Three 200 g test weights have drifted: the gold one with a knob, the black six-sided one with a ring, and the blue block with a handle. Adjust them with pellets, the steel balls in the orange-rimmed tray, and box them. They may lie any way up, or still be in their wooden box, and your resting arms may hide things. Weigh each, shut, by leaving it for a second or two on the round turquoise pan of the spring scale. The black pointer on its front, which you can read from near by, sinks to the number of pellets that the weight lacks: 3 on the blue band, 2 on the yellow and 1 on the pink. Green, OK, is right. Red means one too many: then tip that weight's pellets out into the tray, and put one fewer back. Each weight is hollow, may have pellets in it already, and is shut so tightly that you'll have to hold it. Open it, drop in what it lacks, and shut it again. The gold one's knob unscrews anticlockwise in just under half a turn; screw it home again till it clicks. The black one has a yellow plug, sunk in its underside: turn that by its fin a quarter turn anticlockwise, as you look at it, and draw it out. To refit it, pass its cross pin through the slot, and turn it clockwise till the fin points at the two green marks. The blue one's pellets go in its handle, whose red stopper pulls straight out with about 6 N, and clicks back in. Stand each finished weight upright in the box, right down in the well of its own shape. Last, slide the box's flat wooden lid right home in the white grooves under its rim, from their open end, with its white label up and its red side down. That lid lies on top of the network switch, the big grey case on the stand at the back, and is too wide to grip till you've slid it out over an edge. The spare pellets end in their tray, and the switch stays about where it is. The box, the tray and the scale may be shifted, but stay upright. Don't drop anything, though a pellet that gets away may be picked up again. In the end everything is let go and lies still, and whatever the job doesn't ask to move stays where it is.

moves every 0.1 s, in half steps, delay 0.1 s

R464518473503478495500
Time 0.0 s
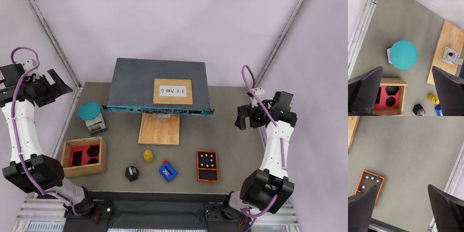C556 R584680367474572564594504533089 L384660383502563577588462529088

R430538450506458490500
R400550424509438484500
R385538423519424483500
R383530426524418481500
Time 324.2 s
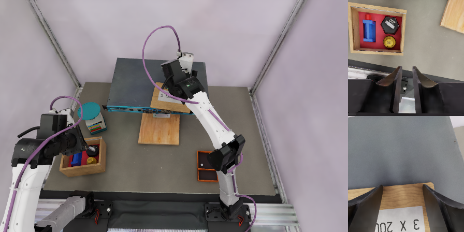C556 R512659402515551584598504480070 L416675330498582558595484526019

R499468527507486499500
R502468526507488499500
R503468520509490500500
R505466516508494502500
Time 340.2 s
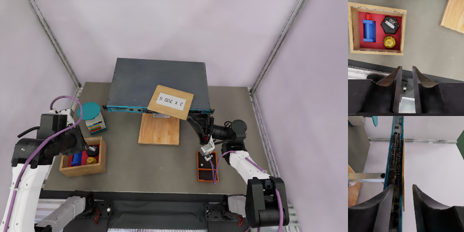C556 R517666358402495519504400493034 L416675330498582558595484526019

R470502522497506501500
R475506525497508501500
R479510525495508502500
R488512521496508500500
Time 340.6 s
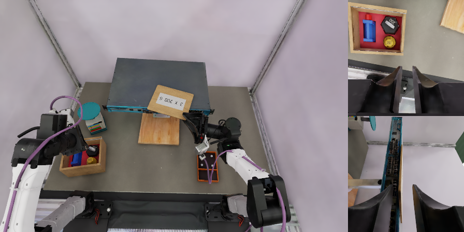C556 R512665358402494517504400492034 L416675330498582558595484526019

R489510519497508501500
R489506519497508501500
R483506518497508501500
R483506518497506501500
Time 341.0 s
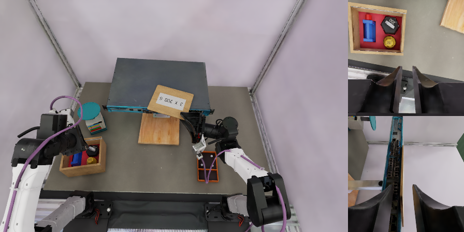C556 R510665359402494518504400493034 L416675330498582558595484526019

R488506518497506501500
R495508518497506501500
R500510516498506499500
R501508514500506500500
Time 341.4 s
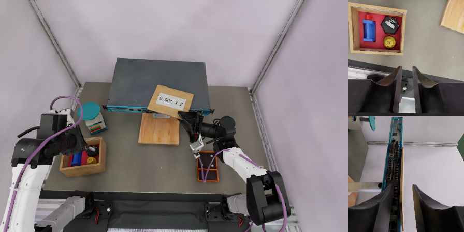C556 R508665359402494518505400493034 L416675330498582558595484526019

R500508512
R500506512
R501506510
R501502507
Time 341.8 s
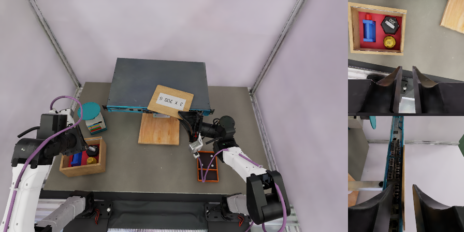C556 R508666360402495520504400494034 L416675330498582558595484526019

hold
hold
R499496497
R499496497
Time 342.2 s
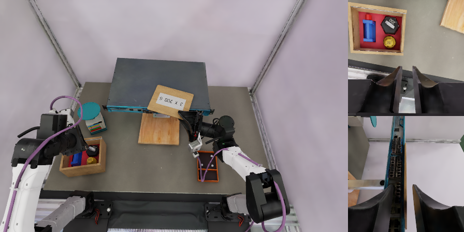C556 R508666361402495521504400494034 L416675330498582558595484526019

hold
hold
hold
R501502498498500499466
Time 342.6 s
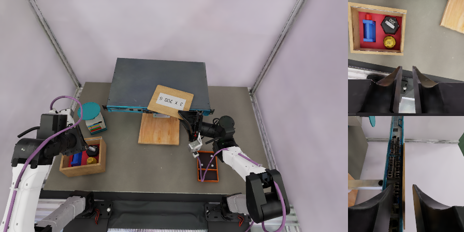C556 R508666361402494521504400493034 L416675330498582558595484526019

R501502498498500499466
R499502497498500499478
R500504500
R501504498
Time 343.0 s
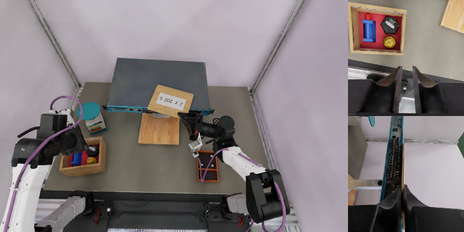C556 R508665361402494521504400492004 L416675330498582558595484526019

R500504500
R501504498
hold
R500504500
hold
R500504500
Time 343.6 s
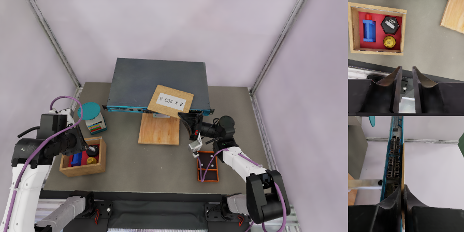C556 R508665361402494521504400492004 L416675330498582558595484526019

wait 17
R500486491 L502500501
R501468482 L502502501
R497464464505494498497
R493460450514490499497
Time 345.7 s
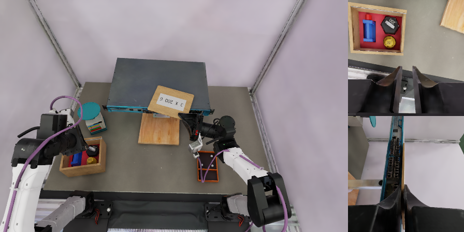C556 R508665360402495522504400495004 L416675330498582558595484526019

R488464436527484497497
R484466422539482496497
R478476408546476496497
R474486399549472498497
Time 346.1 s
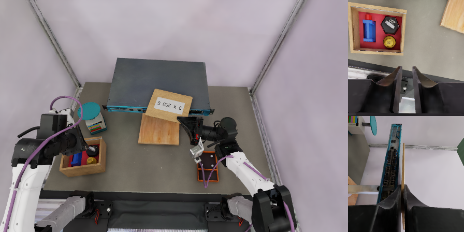C556 R506662352401497516502400491004 L416675330498582558595484526019

R479494418542476498497
R475504422538476501497
R470508422538474501497
R465512419536472502497
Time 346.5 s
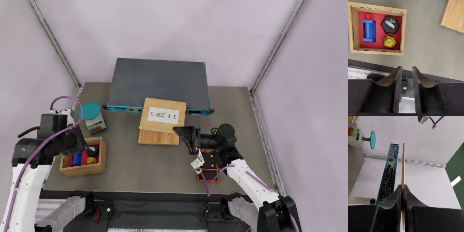C556 R502663340400498503501402479004 L416675330498582557595484526019

R459518422532468504497
R455526432526468503497
R453532437522468505497
R448538453516470504497
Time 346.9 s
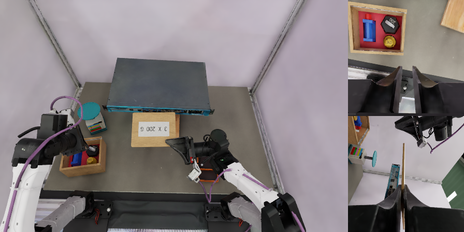C556 R495669329401500487503403476004 L416676330498582557595484526019

R447542464513472505497
R448540471512474507497
R446540482510476508497
R446536491510478510497
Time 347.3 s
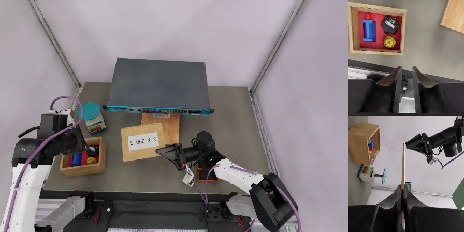C556 R486681324404504474501402483004 L416676330498582557595484526019

R448530499510478510497
R446520511509482512497
R441504520512484516497
R434498528514486517497
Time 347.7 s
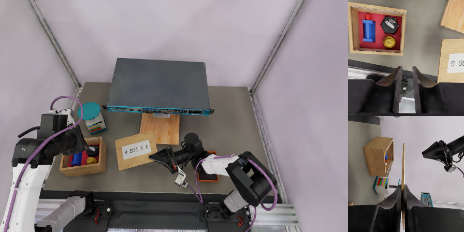C556 R478695325406507466496400492004 L416675330498582558595484526019

R453484519517488519497
R454488520515492518497
R451490526513494518497
R440504533509496517497
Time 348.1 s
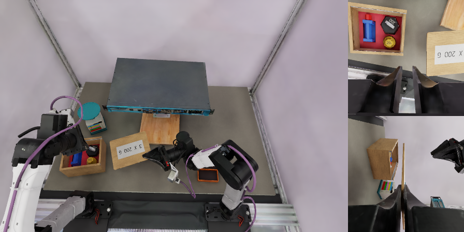C556 R471701328407507463495400495004 L416675330498582558595484526019

R450500529510496515497
R457496529511498517497
R462486527513500518497
R459486528514502519497
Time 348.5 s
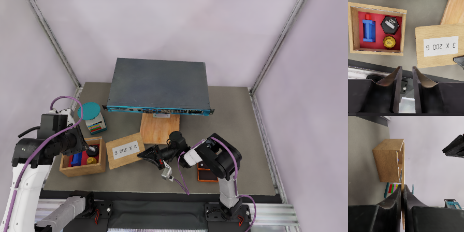C556 R464709332408506461493400501004 L416675330498582558595484526019

R465490522514502517497
R474478518515502518497
R477474517515500518497
R480472516517500519497
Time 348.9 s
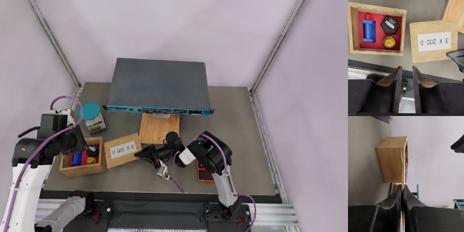C556 R460713334408505461493400503004 L416675330498582558595484526019

R480474516515500518497
R482476513515500518497
R483476511515500518497
R482476513515500518497
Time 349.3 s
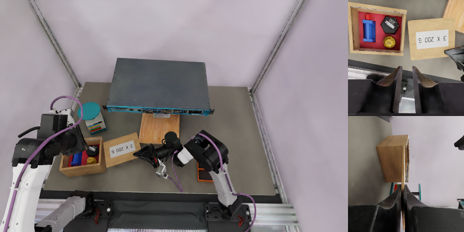C556 R458715336408505461493400505004 L416675330498582558595484526019

R483474511515500518497
R485468510518500517497
R489464508518500517497
R492460507520500518497
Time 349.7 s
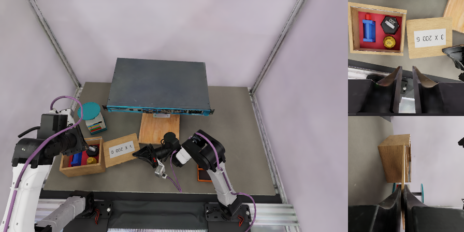C556 R457717336408504461493400506004 L416675330498582558595484526019

R492460507520502518497
R492462507520502518497
R492464507518500517497
R495470504515500515497
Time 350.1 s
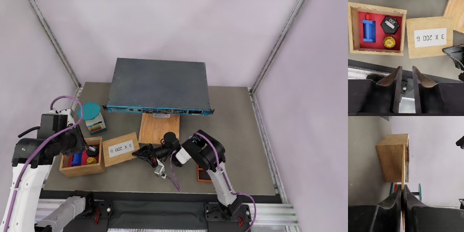C556 R456716337408503461495400504004 L416675330498582558595484526019

R498478503510500510497
R500490500506500506497
hold
hold
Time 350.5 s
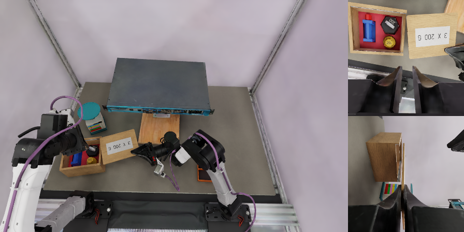C556 R456712337408500461501400498004 L416675330498582558595484526019

R501504498
R501506498
R501504498
R501504498
R501504498
R501504498
R501504498
R501504498
R501504498
R501504498
R501504498
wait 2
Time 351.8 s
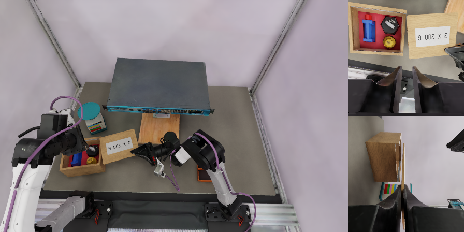C556 R456712337408500461501400497004 L416675330498582558595484526019

hold
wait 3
R498508499
R498514499
R497520498
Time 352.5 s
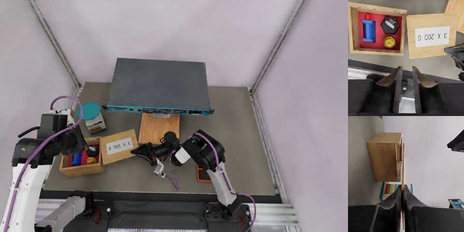C556 R456713337408500461500400498004 L416675330498582558595484526019

R494520499
R493514501
R492508502506500506497
R493502505507500508497
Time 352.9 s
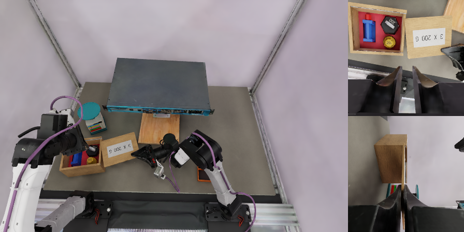C556 R455717336408502461498400500004 L416675330498582558595484526019

R491504504505500507497
R488506505
R488504505
R490502506
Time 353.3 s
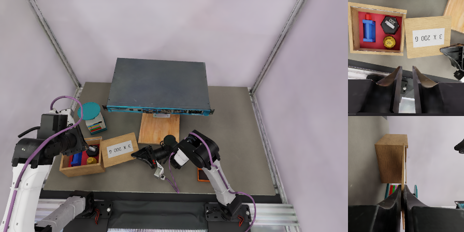C556 R455719336408500461501400497004 L416675330498582558595484526019

R493500505
R493498505
R493498505
R493498505
R493498505
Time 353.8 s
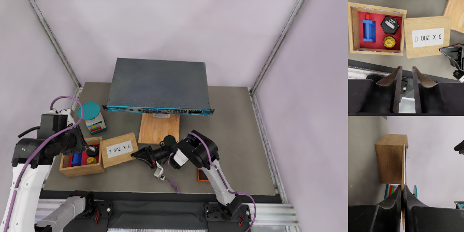C556 R455719336408500461502400496004 L416675330498582558595484526019

R495498504
hold
hold
hold
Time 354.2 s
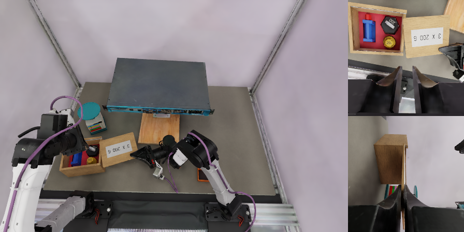C556 R454719337408499460502400497004 L416675330498582558595484526019

R501500507
R500500512
R499500518
R499500522
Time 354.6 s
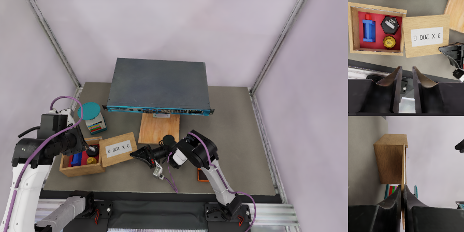C556 R454719337408499460502400498004 L416675330498582558595484526019

R501500523
R502502522
R504502525
R505502528
